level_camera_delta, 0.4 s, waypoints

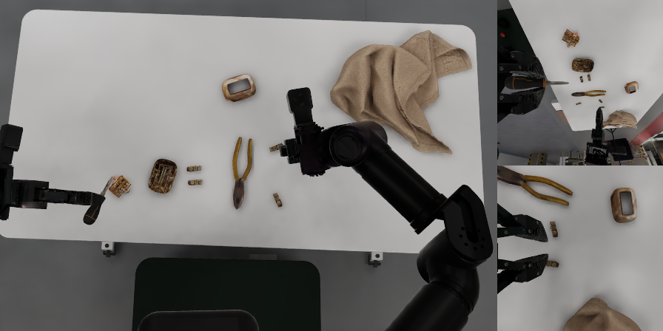R 120 1252 295, -4 97 25, 98 0 18, 24. L -314 1104 148, 73 68 2, 67 -73 -13, 18. Camera 1291, 0 98 20, 100 0 0

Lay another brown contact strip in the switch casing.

R522498509500515500501 L500500502502502505482
